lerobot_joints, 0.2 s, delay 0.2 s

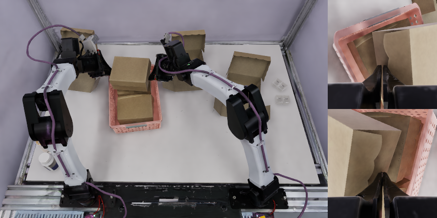R joints 35 126 105 -17 -13 36, 452 85 139, 49 63 -59, 27 -76 -59, 2. L joints 7 110 85 -24 39 -6, 475 251 143, 58 -57 -59, -24 -80 54, 2. Camera -175 11 956, 50 2 -87, 1 -100 -2
{"right_j1.pos": 34.7, "right_j2.pos": 125.8, "right_j3.pos": 105.3, "right_j4.pos": -17.2, "right_j5.pos": -13.3, "right_j6.pos": 36.3, "right_grip.pos": 2, "left_j1.pos": 6.6, "left_j2.pos": 109.6, "left_j3.pos": 84.8, "left_j4.pos": -24.1, "left_j5.pos": 38.7, "left_j6.pos": -5.8, "left_grip.pos": 2}

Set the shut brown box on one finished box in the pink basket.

{"right_j1.pos": 35.3, "right_j2.pos": 128.2, "right_j3.pos": 109.3, "right_j4.pos": -16.6, "right_j5.pos": -11.7, "right_j6.pos": 37.0, "right_grip.pos": 3, "left_j1.pos": 7.0, "left_j2.pos": 110.8, "left_j3.pos": 85.9, "left_j4.pos": -26.1, "left_j5.pos": 44.0, "left_j6.pos": -4.4, "left_grip.pos": 3}
